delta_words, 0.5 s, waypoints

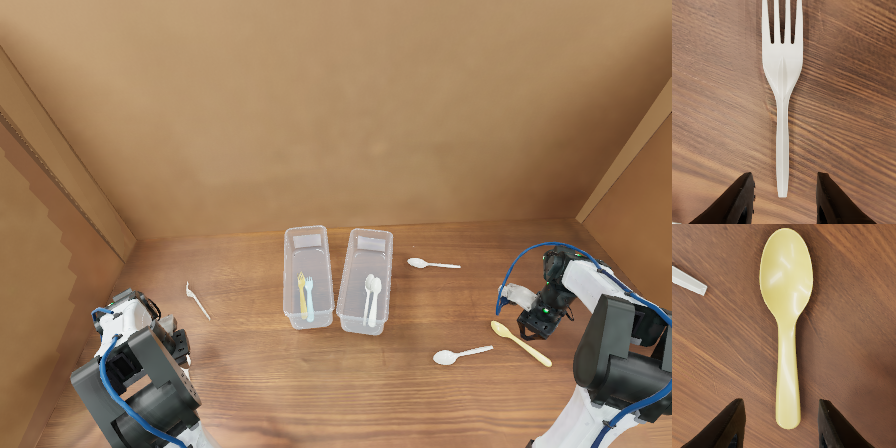R 448 765 375, -1 100 -2, 73 2 68, 35. L -401 766 299, 1 100 -2, 88 0 47, 30. Camera 843, -3 71 71, 100 4 0

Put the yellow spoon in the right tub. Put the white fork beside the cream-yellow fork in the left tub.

R right 7 down 43 near 8 tipaway 1 ccw 2 tipright 1 open 1 L left 2 down 49 near 1 tipaway 1 open 1
